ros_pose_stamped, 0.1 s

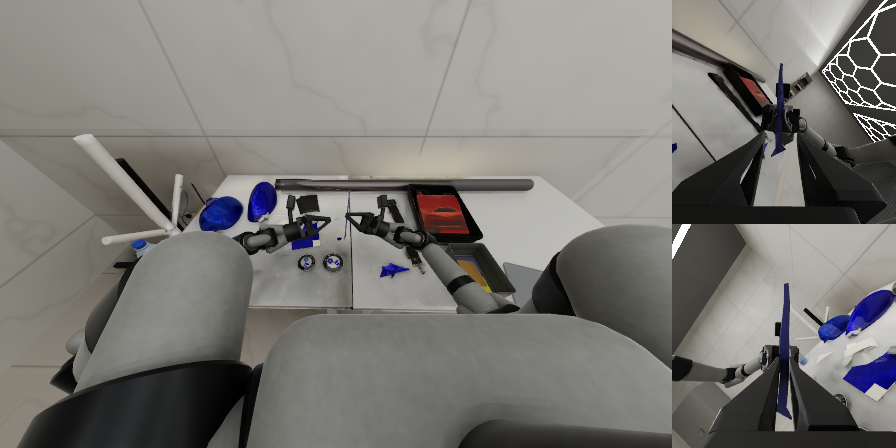R 515 19 217, 19 92 33, 66 13 -74, 11. L 491 92 218, 33 -94 8, -62 -16 77, 38. Base. Camera 64 60 648, 69 0 -72, 0 -100 0
right_pose: {position: {x: 0.5154, y: 0.0186, z: 0.2168}, orientation: {x: -0.560, y: -0.136, z: -0.346, w: 0.740}}
right_gripper: {position: 0.0114}
left_pose: {position: {x: 0.4912, y: 0.0920, z: 0.2177}, orientation: {x: 0.668, y: -0.118, z: 0.363, w: 0.639}}
left_gripper: {position: 0.0385}
base: {forward: 0.0000, left: 0.0000, turn_left: 0.000}

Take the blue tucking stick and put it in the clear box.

right_pose: {position: {x: 0.5122, y: -0.0032, z: 0.2153}, orientation: {x: -0.583, y: -0.132, z: -0.345, w: 0.723}}
right_gripper: {position: 0.0004}
left_pose: {position: {x: 0.4917, y: 0.1208, z: 0.2239}, orientation: {x: 0.668, y: -0.119, z: 0.363, w: 0.639}}
left_gripper: {position: 0.0402}
